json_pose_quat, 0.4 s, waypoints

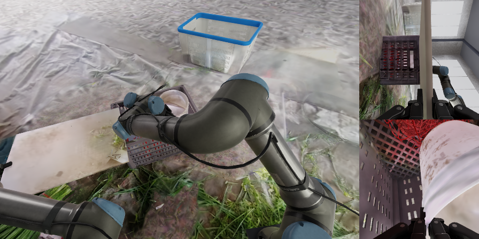R 657 -14 224, 22 -61 -76, 97 8 21, 5. L 460 774 265, 42 -91 0, 0 0 100, 14. Camera 15 7 966, 64 -5 -76, -13 -99 -4
{"right": {"position": [0.657, -0.014, 0.224], "rotation": [0.310, 0.661, 0.666, -0.150], "gripper": 0.005}, "left": {"position": [0.460, 0.774, 0.265], "rotation": [0.690, 0.690, 0.153, 0.154], "gripper": 0.014}}

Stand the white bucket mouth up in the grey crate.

{"right": {"position": [0.658, -0.015, 0.201], "rotation": [0.281, 0.664, 0.677, -0.150], "gripper": 0.000}, "left": {"position": [0.460, 0.775, 0.266], "gripper": 0.000}}
